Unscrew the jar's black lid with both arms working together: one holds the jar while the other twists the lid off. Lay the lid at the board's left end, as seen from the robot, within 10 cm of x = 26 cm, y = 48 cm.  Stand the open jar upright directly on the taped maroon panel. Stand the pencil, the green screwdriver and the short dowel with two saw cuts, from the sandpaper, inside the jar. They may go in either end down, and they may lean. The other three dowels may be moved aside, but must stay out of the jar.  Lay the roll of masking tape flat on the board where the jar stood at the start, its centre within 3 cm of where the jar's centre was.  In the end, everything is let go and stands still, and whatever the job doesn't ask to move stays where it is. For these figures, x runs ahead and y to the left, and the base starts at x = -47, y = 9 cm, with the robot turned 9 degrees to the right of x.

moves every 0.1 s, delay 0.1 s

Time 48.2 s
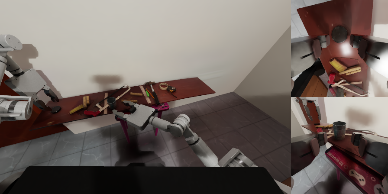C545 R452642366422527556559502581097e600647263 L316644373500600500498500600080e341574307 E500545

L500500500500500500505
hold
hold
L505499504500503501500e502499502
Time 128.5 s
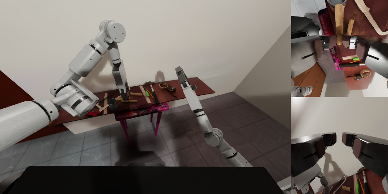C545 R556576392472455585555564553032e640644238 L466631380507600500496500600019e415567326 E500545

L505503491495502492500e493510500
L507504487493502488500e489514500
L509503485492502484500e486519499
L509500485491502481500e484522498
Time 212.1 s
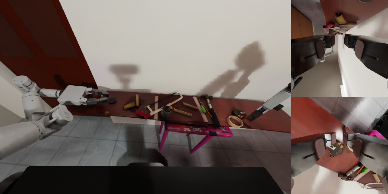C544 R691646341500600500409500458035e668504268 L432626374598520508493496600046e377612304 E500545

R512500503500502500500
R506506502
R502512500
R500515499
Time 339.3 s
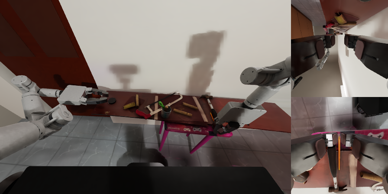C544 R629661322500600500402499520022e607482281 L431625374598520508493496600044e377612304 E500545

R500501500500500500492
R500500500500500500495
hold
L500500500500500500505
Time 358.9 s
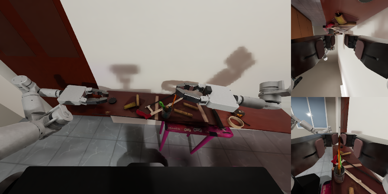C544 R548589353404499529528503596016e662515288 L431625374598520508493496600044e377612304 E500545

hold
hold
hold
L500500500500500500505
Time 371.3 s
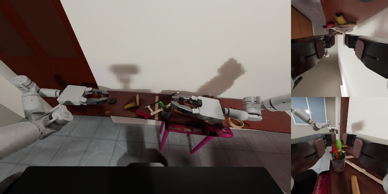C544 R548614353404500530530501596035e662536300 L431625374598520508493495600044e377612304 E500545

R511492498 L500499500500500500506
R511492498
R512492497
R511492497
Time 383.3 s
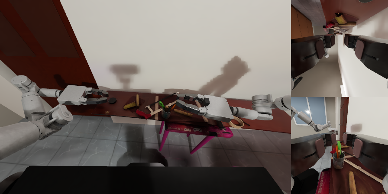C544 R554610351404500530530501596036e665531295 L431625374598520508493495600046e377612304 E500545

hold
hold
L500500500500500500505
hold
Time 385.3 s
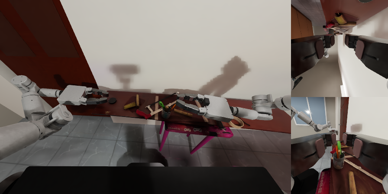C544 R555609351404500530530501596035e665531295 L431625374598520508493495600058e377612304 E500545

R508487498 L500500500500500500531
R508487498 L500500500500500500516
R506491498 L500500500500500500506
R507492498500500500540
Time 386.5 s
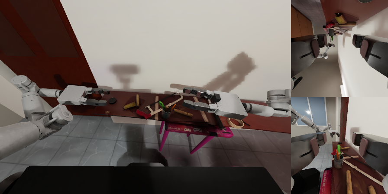C544 R563599349404501529529501596101e668522287 L431625374598520508493495600101e377612304 E500545

R504496499
R504496499
R504496499
R503497499
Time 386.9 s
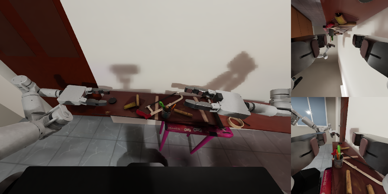C544 R564597348404501529529501596101e668521286 L431625374598520508493495600101e377612304 E500545

R502497499
R502497500
R502498500
R502498499
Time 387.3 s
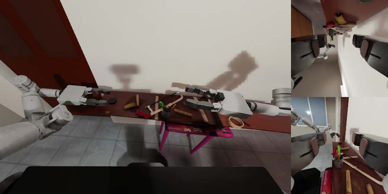C544 R565596348404501529529501596101e669520285 L431625374598520508493495600101e377612304 E500545

R502498499
R502498500
R502498500
R502498499
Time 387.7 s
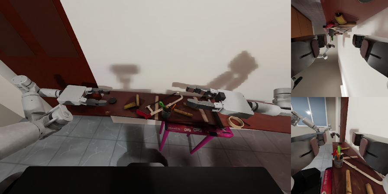C544 R566595348404501529529501596101e669519284 L431625374598520508493495600101e377612304 E500545

R502498499
R502498500
R501498500
R501498499
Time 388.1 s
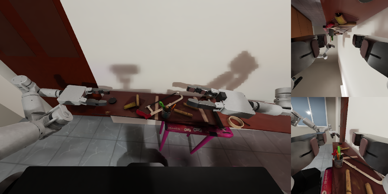C544 R567595347404501529529501596101e669519284 L431625374598520508493495600101e377612304 E500545

R502498499
R502498500
hold
hold
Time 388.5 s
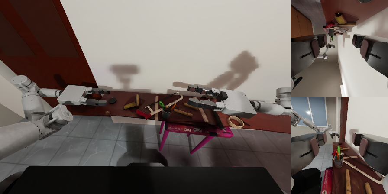C544 R567594347404501529529501596101e669518283 L431625374598520508493495600101e377612304 E500545

hold
hold
hold
hold
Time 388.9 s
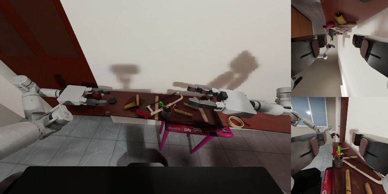C544 R567594347404501529529501596101e669518283 L431625374598520508493495600101e377612304 E500545

hold
hold
hold
hold
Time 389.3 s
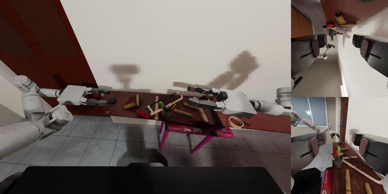C544 R567594347404501529529501596101e669518283 L431625374598520508493495600101e377612304 E500545

hold
hold
hold
hold
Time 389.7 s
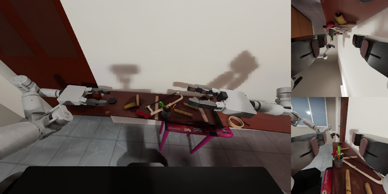C544 R567594347404501529529501596101e669518283 L431625374598520508493495600101e377612304 E500545

done
